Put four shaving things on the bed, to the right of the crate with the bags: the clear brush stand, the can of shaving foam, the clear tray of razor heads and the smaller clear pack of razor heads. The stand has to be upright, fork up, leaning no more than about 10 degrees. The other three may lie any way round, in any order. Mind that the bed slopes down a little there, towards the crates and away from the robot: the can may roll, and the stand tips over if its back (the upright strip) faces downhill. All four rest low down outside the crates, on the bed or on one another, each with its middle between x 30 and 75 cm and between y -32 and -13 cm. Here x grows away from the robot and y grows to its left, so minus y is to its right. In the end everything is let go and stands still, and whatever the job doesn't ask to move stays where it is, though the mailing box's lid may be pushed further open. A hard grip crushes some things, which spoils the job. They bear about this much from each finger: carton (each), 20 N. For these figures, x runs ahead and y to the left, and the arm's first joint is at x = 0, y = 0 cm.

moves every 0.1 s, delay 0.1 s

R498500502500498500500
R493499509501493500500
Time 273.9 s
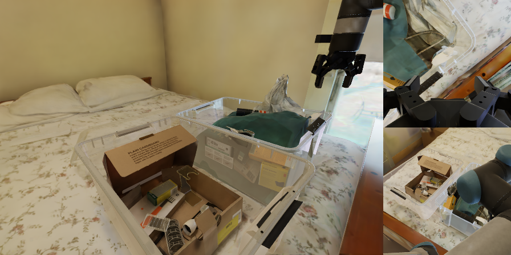C525 R616537404499600500600501502085

R484499519501485499500
R473500531502475499500
R460502542503466498500
R447505551503457498500
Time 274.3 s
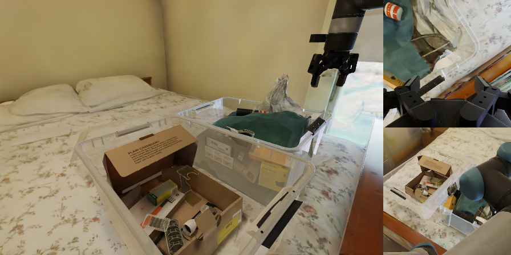C525 R612536410500600501599500516085

R435510558504450497500
R424516561504446497500
R416523560504443496500
R410530556504442496500
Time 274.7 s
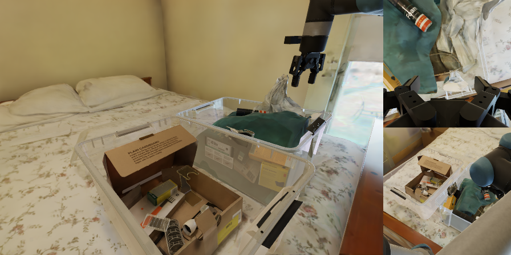C525 R596539424500600504584497554085

R408535550504444495500
R411538543504447495500
R418538534503453496500
R431535526503461496500
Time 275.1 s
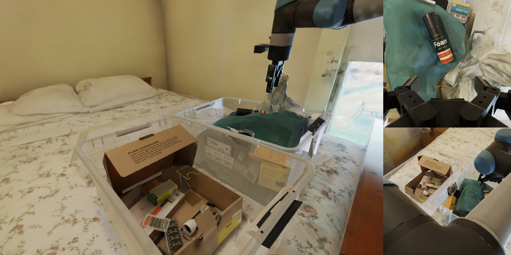C525 R574546436501600508551492586085

R448528517502471497500
R466520510501482498500
R480512505501490499500
R490507502500495499500
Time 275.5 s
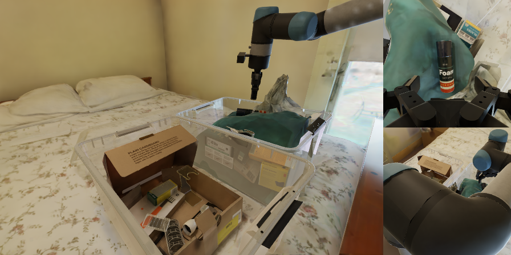C525 R563552440501599510530490595085

R495504501
R498503500
R499502500
hold
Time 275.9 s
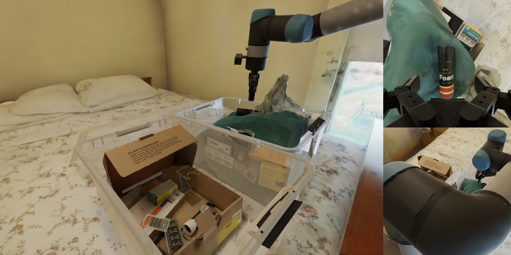C525 R561553440501599510528490595085

hold
hold
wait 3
R500506500500499501465
R501512500501498501465
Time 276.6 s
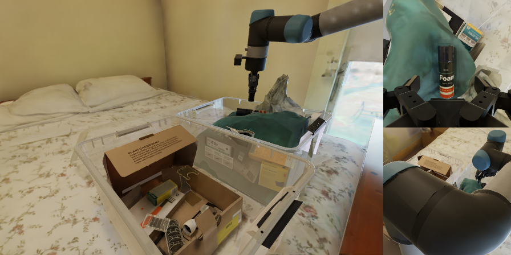C525 R561553440502599510528490596085

R501518501501497502465
R501522501501497502466
R501524501500497502481
R501520500500497502495
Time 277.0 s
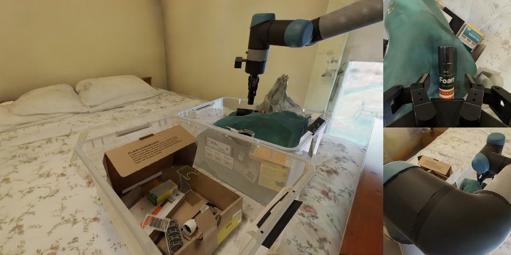C525 R561557440500599511525489596050

R501520501
R501521501
R501522502
R501523502
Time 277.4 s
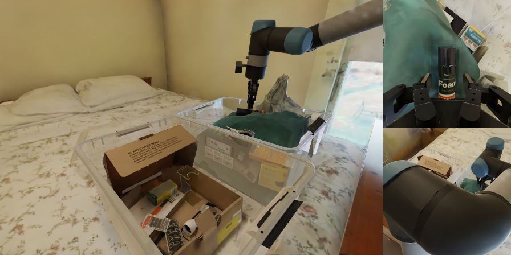C525 R561562441499599511524489597050

R501523502
R501521502
R501519502
R501517501
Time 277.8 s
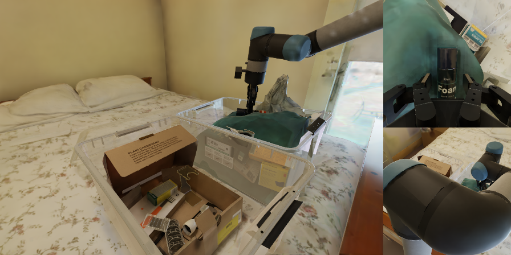C525 R561567441499599511523489597050

R501513501
R501510501
R501507500
R501505500
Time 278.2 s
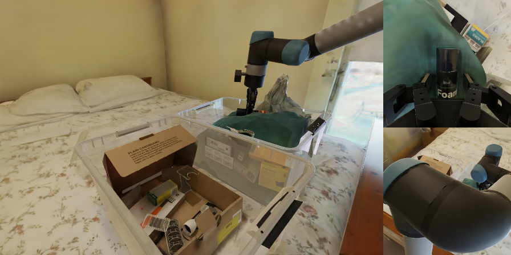C525 R561569441499599511523489597050

R501504500500501500460
R501503500500501500460
R501503500500501500460
R501502499499500500460
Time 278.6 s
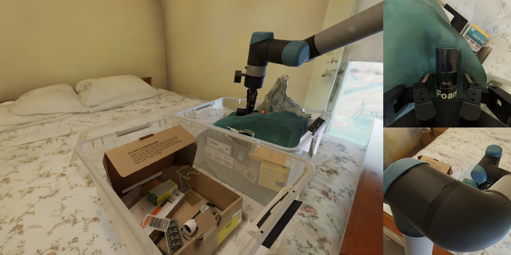C525 R561570441498599511524489597035

R500500500500500500466
R500500500500500499468
R500499500500500499468
R500499500500500499468
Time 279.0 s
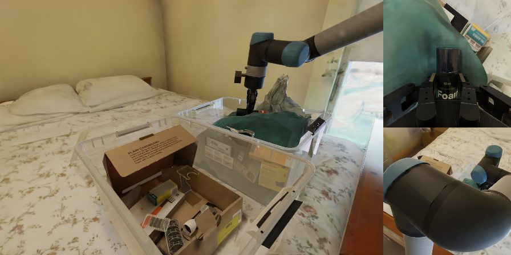C525 R561570441498599511524490596032

R500493499
R500487498
R500481498
R500476498
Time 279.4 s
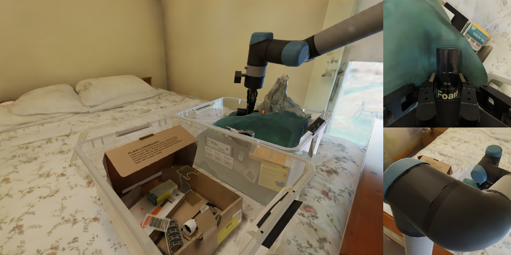C525 R562570441500599510524490597032

R499474498
R499478499
R498483499
R498487500
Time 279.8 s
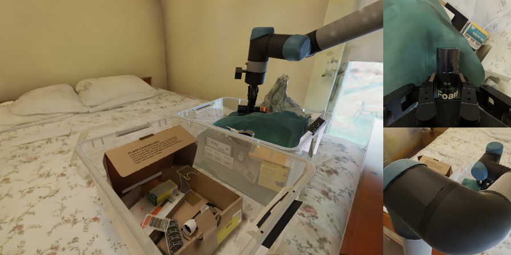C525 R562565440500599510524490597032

R498490500
R498492501
R498493501
R498494501
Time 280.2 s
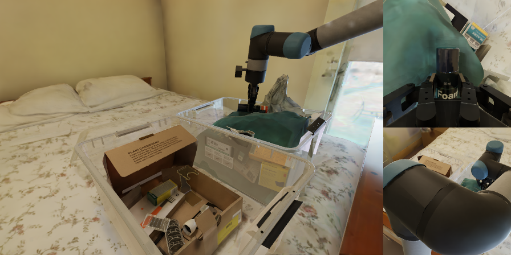C525 R562564440500599510524490597032

R499495501
R499497501
hold
hold
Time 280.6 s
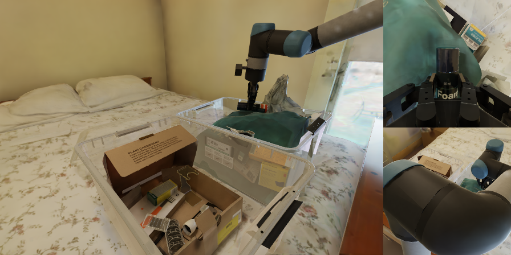C525 R561563441499599511524489596032

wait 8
R500500503499499500490
R500498512499496499490
R499493526499492498490
R498488543499487497490
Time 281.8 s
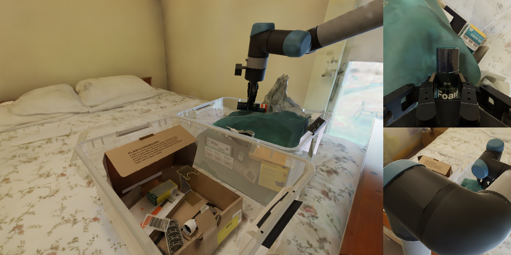C525 R561563442499599511522490597032

R498483561499482496490
R500480576498478495490
R504478588498474494490
R508477596497471494490
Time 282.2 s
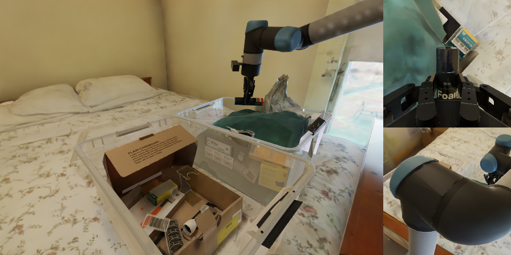C525 R561559457501600509506490599032

R514477600497469494490
R519478601496468494490
R524480598496469494490
R527483592496470494490
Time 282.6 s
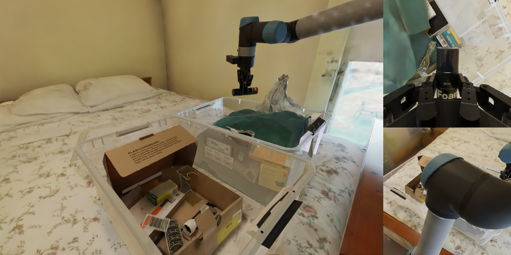C525 R564553481504600507480494598032

R529486583496472495490
R528489571496475495490
R525492557497480496490
R520495542497485497490
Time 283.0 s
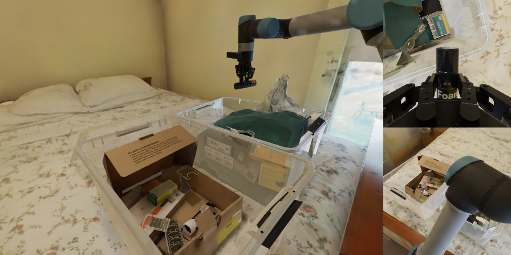C525 R570550500507600505458498591032

R514497527498490499490
R508498516499494499490
R505499508
R502499504
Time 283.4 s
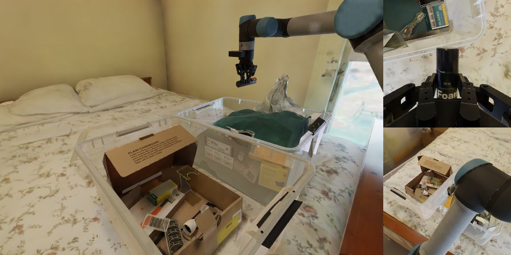C525 R573549506508600504451500587032

R501499502
hold
hold
hold
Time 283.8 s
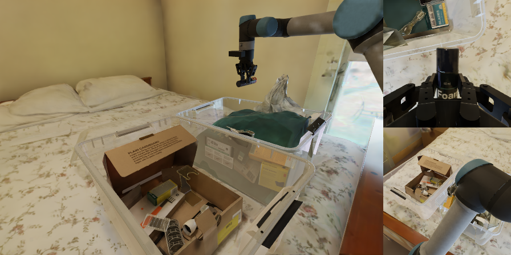C525 R574549507508600504451500587032

R503508504
R509531514
R519563526
R532599536
R546630541
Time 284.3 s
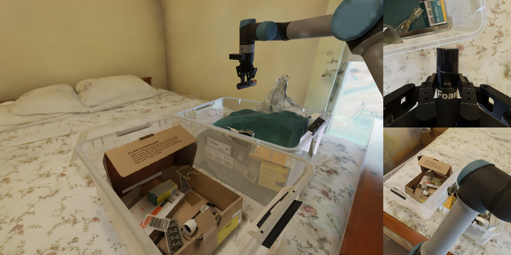C525 R576558511508600505451500587032

R539610532
R547623527
R553628520
R543602513
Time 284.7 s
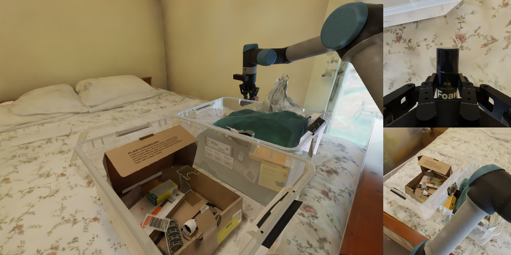C525 R587587520508600505451500587032

R546604507
R543594502
R537579499
R526556497
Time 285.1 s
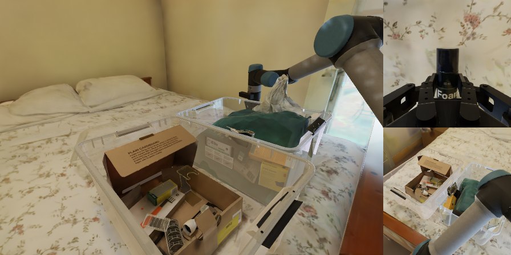C525 R598611522509600505451500587032

R516535497
R508519497
R504510497
R502506497
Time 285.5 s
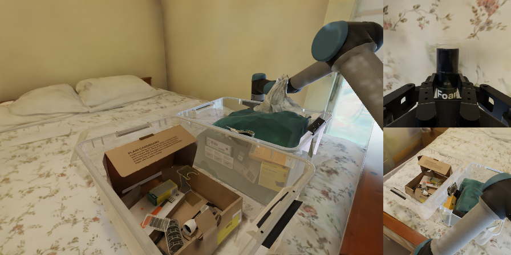C525 R602619522509600505451500587032

R501504497
R500503498
R499501499
R499500499
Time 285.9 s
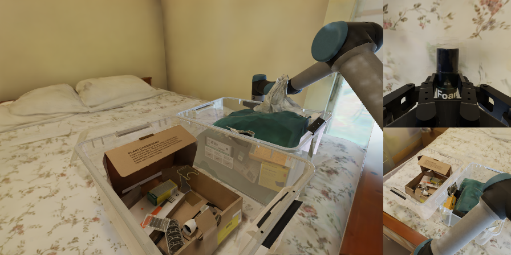C525 R602620521508600505451500587032

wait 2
R500504500
R500509501
R500510501
R501511501
R501511501
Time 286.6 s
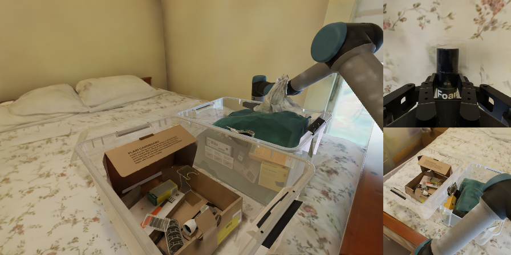C525 R602622521508600504451500587032

R501509501
R501507501
R501505501500500500524
R501503500500500500524
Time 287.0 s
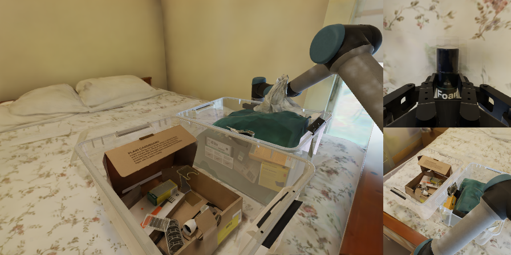C525 R602624521508600504451500587032

R501502500500500500524
R501500500500500500524
R500494500500500500517
R499487500
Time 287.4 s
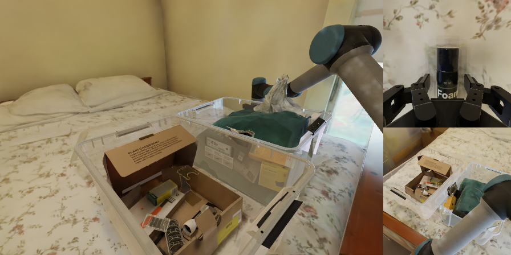C525 R603625522508600504451500587056

R498482499
R498476500
R497472500
R497471501
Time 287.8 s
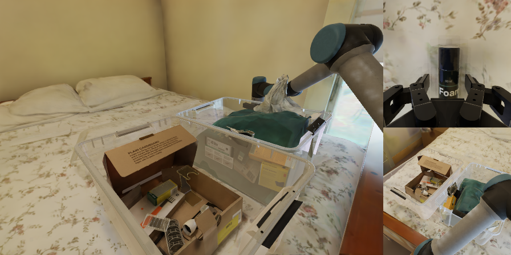C525 R603622521508600504451501587056

R497476501
R497482501
R497486501
R497490502
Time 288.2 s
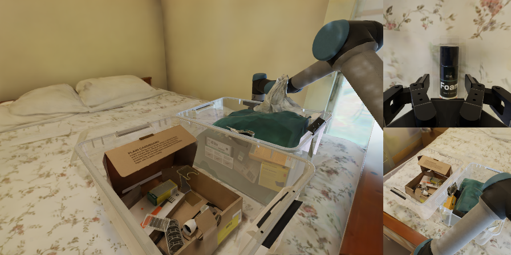C525 R603618521508600504451501587056

R497491502
R497492502
R498493502
R498494501
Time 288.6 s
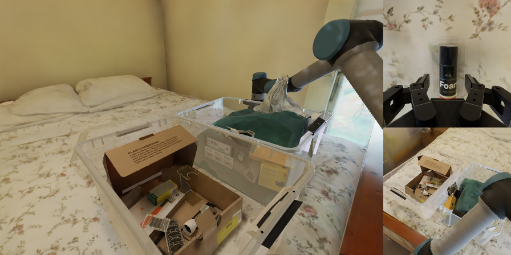C525 R602617521508600504451501587056

R499497501
hold
hold
hold
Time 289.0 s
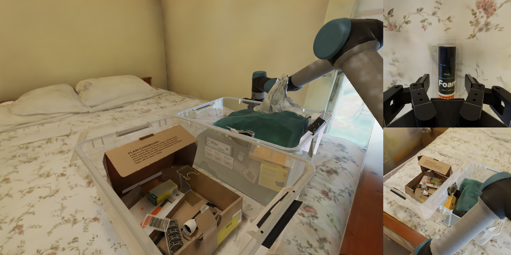C525 R602616521508600505451500587056

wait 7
R494488495
R477454483
R456407464
R458412466
R446378447
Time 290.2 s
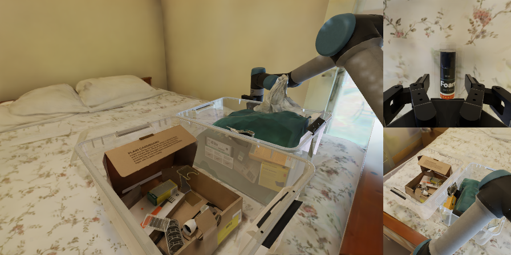C525 R596604517508600504451501587056

R459404457
R453383439
R465410452
R465401441
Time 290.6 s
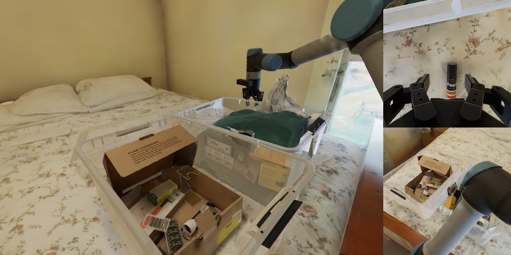C525 R585579505508600504451501587056

R472414446
R480434458
R487455471
R493474484
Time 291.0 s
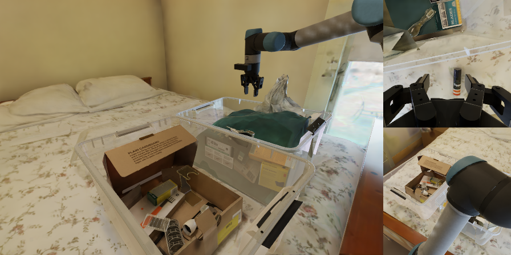C525 R578561493508600504451501587056

R496485492
R498491496
R499494498
R500497500
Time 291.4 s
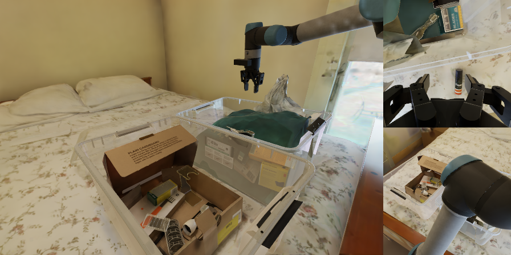C525 R577558491508600504451500587056

hold
hold
R501502501
R501502501
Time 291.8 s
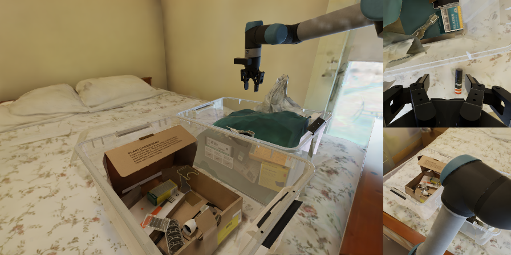C525 R577557491508600505451500587056

R500502501
R500502501
R500502501
R501502500
R500502500
R495502496500498500500
R480502486499491500500
R457503469498481500500
R431503447497468501500
R406503422496456501500
R421503432497462501500
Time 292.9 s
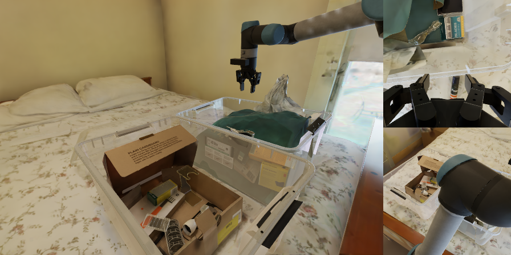C525 R566557483507600505436501577056

R409503413497454500500
R400502393497446500500
R419501410497456500500
R410500388497448501500
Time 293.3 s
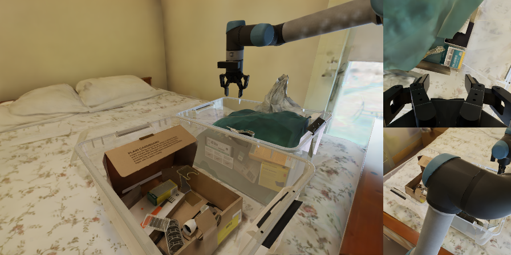C525 R543558462505600504411503545056

R435499414498461501500
R427499390497452501500
R447499415498463501500
R439499390497454501500
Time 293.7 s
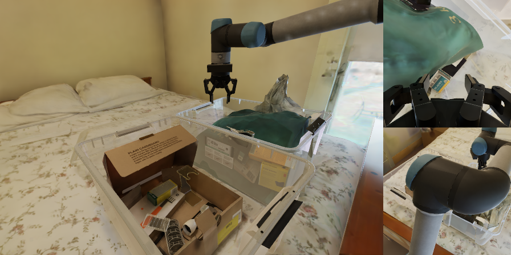C525 R528559442503600504401503515056

R436499370497447501500
R449499391498456501500
R450499377498451501500
R457499374498451501500
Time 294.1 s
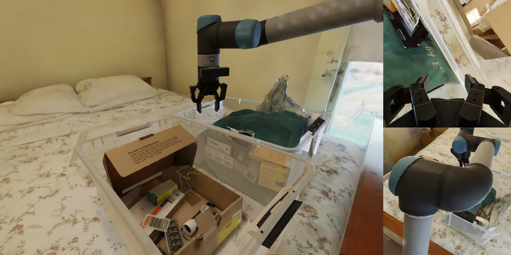C525 R513559416502600502403502476056

R468498400498462500500
R473498401498463500500
R480498412498467500500
R485498428499473500500
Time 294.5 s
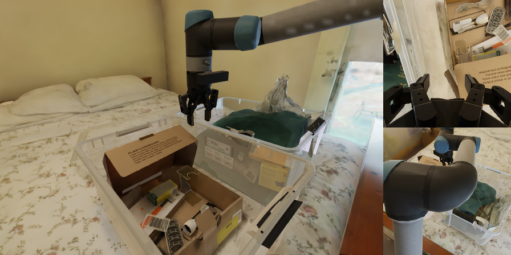C525 R504560388501600501419501441056

R490498449499481501500
R495498468499488501500
R498497482499494501500
R500497490
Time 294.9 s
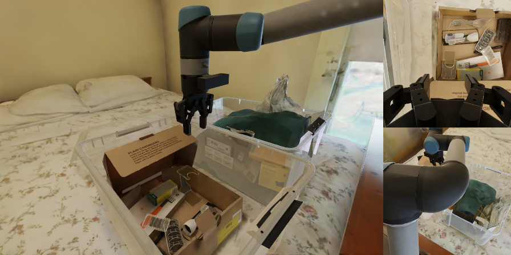C525 R501560376500600500429500429056

R500497494
R501497496
R501498497
R501498498
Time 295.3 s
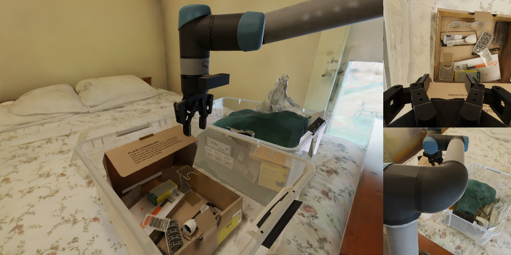C525 R501559375500600500430500429056

hold
hold
hold
hold
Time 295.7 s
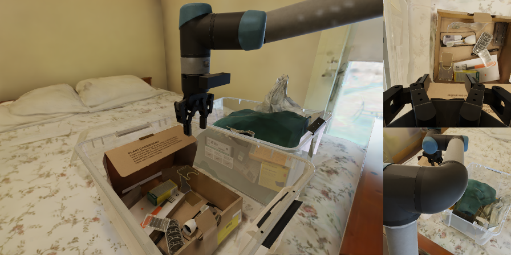C525 R502559375500600500430499429056

hold
R496505498
R493509495
R489513492
R487516490
R485517490
R485518489
